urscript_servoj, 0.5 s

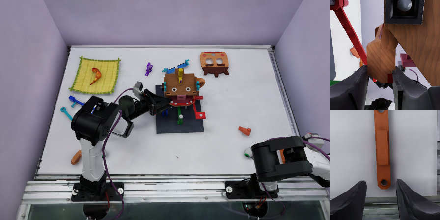R joints -91 68 37 -59 -44 -88, 91 -467 62, 67 -1 -74, -4 -100 -3, 32. L joints -23 114 35 78 36 -90, 343 23 119, 53 -85 -3, 4 -1 100, 27. Camera -164 54 954, 49 -2 -87, -2 -100 1
servoj([-1.5821, 1.1848, 0.6498, -1.0292, -0.7636, -1.5308]) # right
rq_move(153) # right
servoj([-0.3991, 1.9908, 0.6117, 1.3577, 0.6198, -1.5733]) # left
rq_move(172) # left

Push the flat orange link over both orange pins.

servoj([-1.5879, 1.2096, 0.6149, -0.9926, -0.8083, -1.5807]) # right
rq_move(151) # right
rq_move(255) # left
